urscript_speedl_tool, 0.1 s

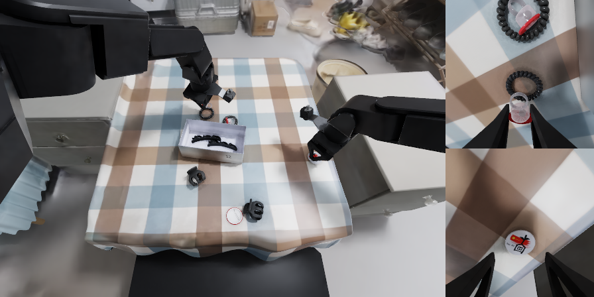R 284 503 277, -1 100 -1, 76 1 65, 59. L -58 493 451, 3 99 12, -44 12 -89, 24. Base. Camera 545, 0 87 49, 100 0 0

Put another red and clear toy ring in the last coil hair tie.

speedl(in_tool([-0.008, 0.004, 0.061, -0.01, -0.02, 0.04]), a=5) # right
rq_move(100) # right
speedl(in_tool([-0.012, 0.008, 0.053, -0.05, -0.02, -0.03]), a=5) # left
rq_move(230) # left
set_base([0.000, 0.000, 0.00])
